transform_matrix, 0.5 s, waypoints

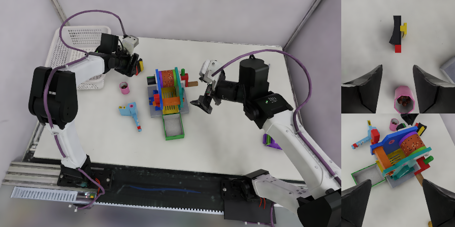R 273 -83 253, 37 85 -37, 92 -29 25, 85. L 483 204 78, 64 -32 -70, -46 -89 0, 49. Camera -122 -14 829, 46 2 -89, 7 -100 1
right matrix: -0.107 0.922 0.373 0.273 0.436 -0.294 0.851 -0.083 0.893 0.254 -0.371 0.253; gripper: 0.085
left matrix: 0.621 -0.456 0.638 0.483 -0.322 -0.890 -0.323 0.204 0.715 -0.005 -0.699 0.078; gripper: 0.049

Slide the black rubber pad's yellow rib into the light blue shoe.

right matrix: -0.106 0.921 0.374 0.273 0.436 -0.295 0.850 -0.083 0.894 0.253 -0.371 0.253
left matrix: 0.627 -0.456 0.632 0.500 -0.326 -0.890 -0.319 0.196 0.708 -0.006 -0.707 0.052; gripper: 0.036
